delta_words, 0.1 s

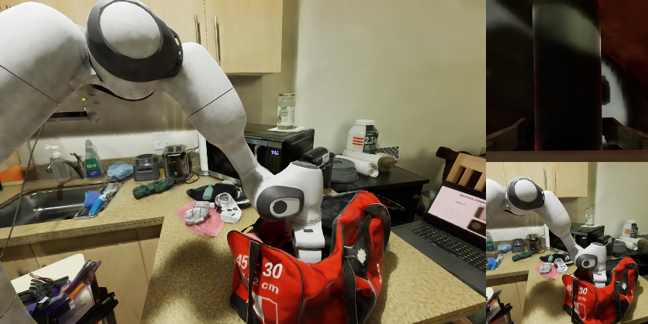R 147 459 455, 0 100 -9, -6 -9 -99, 76. Camera 515, -1 33 94, 100 3 0

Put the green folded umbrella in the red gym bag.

R left 13 up 63 away 20 tipnear 3 cw 6 tipright 2 open 2
